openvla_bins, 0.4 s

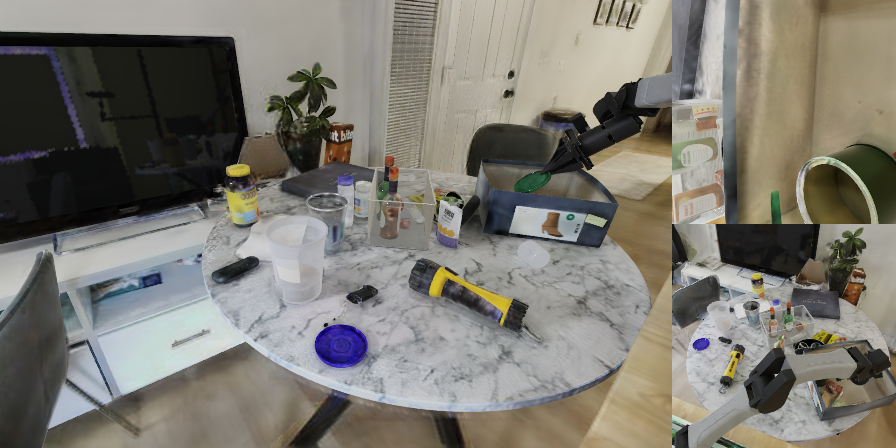R 525 -127 841, -67 41 62, 65 73 22, 4. Camera 433, 0 -89 -46

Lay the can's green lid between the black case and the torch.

128 119 121 117 143 139 0
